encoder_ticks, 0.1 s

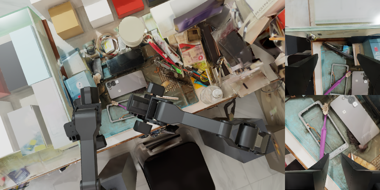R joints 52 120 97 -52 1 2, 291 53 65, 19 20 -96, 76 -65 2, 23. L joints -16 102 89 -83 -13 -105, 301 266 132, -3 25 -97, 100 -3 -4, 82. Camera 265 73 1220, 6 -3 -100, -37 -93 0
2638,3409,3157,1459,2065,2075,23,1866,3207,3060,1103,1895,857,82

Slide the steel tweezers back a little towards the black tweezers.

2577,3380,3097,1445,2038,1943,22,1869,3200,3053,1107,1893,858,83
